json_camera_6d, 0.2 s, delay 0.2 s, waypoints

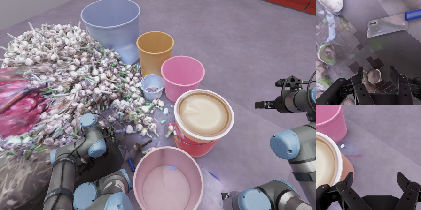R 499 7 780, 2 9 100, 100 1 -2, 87. L -324 248 1032, 1 57 82, 27 79 -55, 57. Camera 1083, -1 -57 -82
{"right": {"position": [0.499, 0.007, 0.780], "rotation": [0.009, -0.996, 0.089, 1.000, 0.007, -0.024], "gripper": 0.087}, "left": {"position": [-0.324, 0.248, 1.032], "rotation": [0.963, -0.223, 0.150, 0.269, 0.788, -0.554], "gripper": 0.057}}

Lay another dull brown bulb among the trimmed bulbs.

{"right": {"position": [0.499, 0.007, 0.780], "rotation": [0.009, -0.996, 0.089, 1.000, 0.007, -0.024], "gripper": 0.087}, "left": {"position": [-0.430, 0.273, 1.048], "rotation": [0.832, -0.457, 0.315, 0.555, 0.679, -0.480], "gripper": 0.057}}
